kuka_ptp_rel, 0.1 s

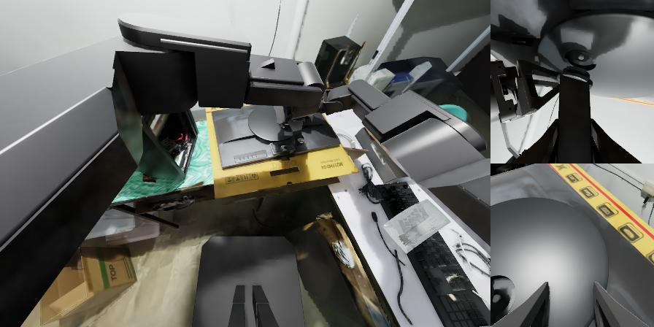R joints -57 21 46 -30 -17 65 0, 712 -150 176, 28 77 -57, 94 -34 1, 42. L joints 79 7 -99 72 -15 -67 -34, 631 -117 248, 66 -8 -74, -12 97 -21, 28. Torso joints 12. Base. Camera 218 27 626, 49 0 -87, 1 -100 1

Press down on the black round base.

R: GRIP(42.3)
L: PTP_REL {A1 -0.79, A2 0.02, A3 0.20, A4 -0.02, A5 0.00, A6 -0.15, A7 -2.05}
L: GRIP(0.0)
